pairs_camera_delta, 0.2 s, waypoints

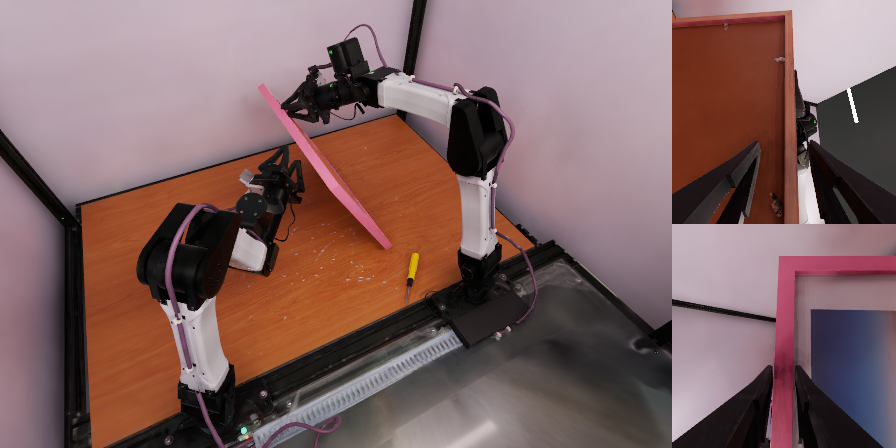R -115 -276 876, -90 14 40, 42 41 81, 20. L -101 -148 807, 28 -90 34, -40 -43 -81, 48. Camera 782, 0 -65 -76

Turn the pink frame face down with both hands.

R: position x=+1 y=+0 z=+2 rotation rx=-0.1 ry=+0.7 rz=+0.2 grip=-19 | L: position x=+5 y=-3 z=-4 rotation rx=+0.2 ry=+0.3 rz=-0.2 grip=-10
